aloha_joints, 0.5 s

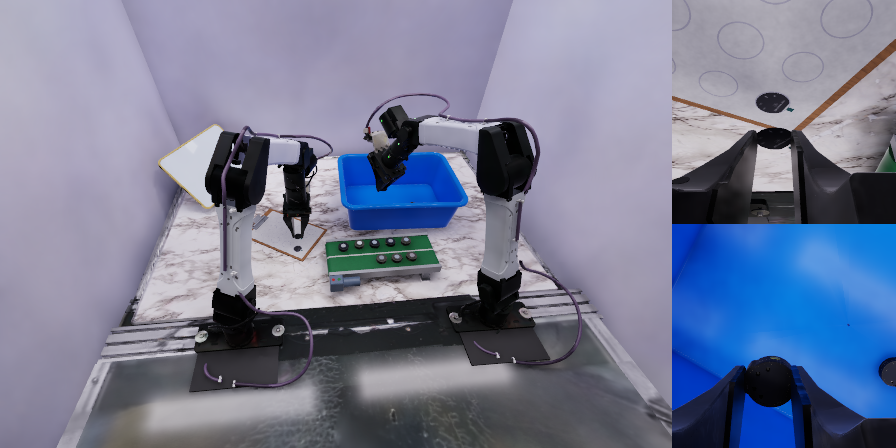R joints 25 109 92 -40 -4 -6, 413 -100 124, 45 30 -84, 54 -84 -1, 29. L joints -24 112 84 -64 1 -21, 293 167 54, -4 1 -100, -4 -100 -1, 22. Camera -386 112 710, 73 -6 -68, -8 -100 0
[-0.415, 1.958, 1.467, -1.111, 0.015, -0.362, 0.25, 0.437, 1.907, 1.607, -0.697, -0.072, -0.105, 0.32]

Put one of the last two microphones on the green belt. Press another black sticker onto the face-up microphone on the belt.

[-0.392, 1.806, 1.407, -1.177, 0.004, -0.127, 0.13, 0.555, 1.770, 1.685, -0.882, -0.032, -0.048, 0.17]
